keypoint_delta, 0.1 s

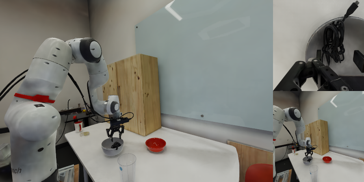R -184 406 839, 0 100 0, -86 0 -51, 61. Camera 511, 0 5 100, 100 6 0

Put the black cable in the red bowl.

R499523501504501500494501499
